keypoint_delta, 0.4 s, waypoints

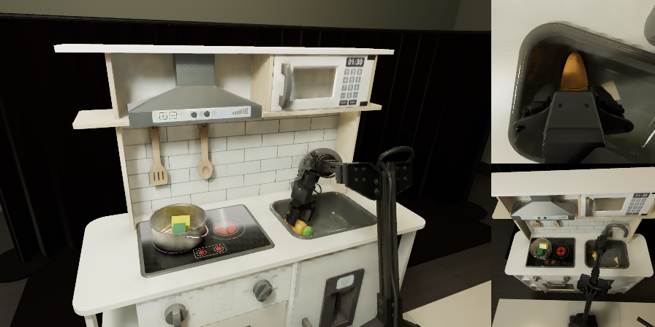R 149 430 680, -15 99 0, 78 12 61, 46. Camera 416, 1 38 93, 100 -2 0

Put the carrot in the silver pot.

R501520500496499498504500503
